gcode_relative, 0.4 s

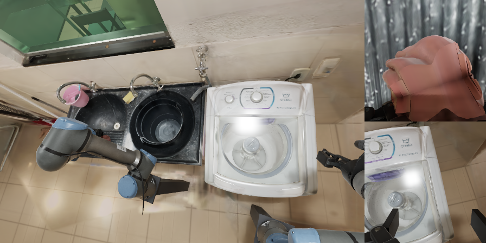R 369 -434 437, 50 2 -87, 0 -100 -2, 87. L 175 867 -30, -17 -4 -98, -96 -23 17, 72. Camera 192 -156 1120, 23 35 -91, 30 -91 -28

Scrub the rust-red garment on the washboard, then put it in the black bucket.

T1 G91 G1 X0.0 Y0.0 Z0.0 A0.0 B0.0 C0.0 S87.6
T2 G91 G1 X-7.8 Y-2.0 Z1.5 A0.0 B0.0 C0.0 S32.5
